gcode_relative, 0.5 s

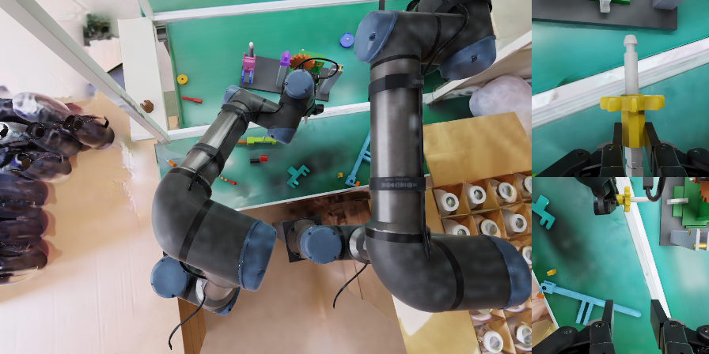R 458 -446 379, 0 1 -100, 95 -31 0, 33. L 474 -309 116, 9 -32 -94, -29 -91 28, 20. Camera 140 -14 994, 13 -11 -99, -18 -98 8

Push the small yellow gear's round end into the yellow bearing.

T1 G91 G1 X0.0 Y0.0 Z0.0 A0.0 B0.0 C0.0 S33.4
T2 G91 G1 X78.6 Y-50.8 Z6.2 A-7.7 B-1.3 C1.1 S0.2
